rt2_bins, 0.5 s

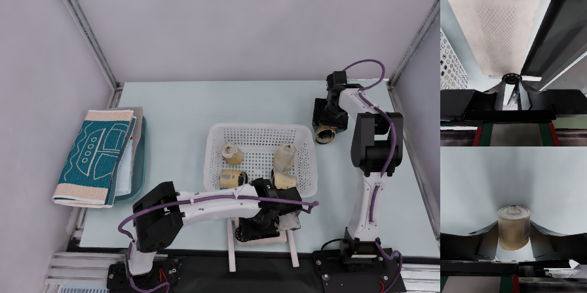R 462 -339 27, 31 -7 -95, -26 -97 -1, 63. L 88 -10 71, 0 2 -100, -100 -9 0, 33. Camera -171 24 959, 54 3 -84, -5 -100 -6

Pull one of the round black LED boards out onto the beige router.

0 128 128 128 128 128 128 193 128 127 118 128 128 128 253
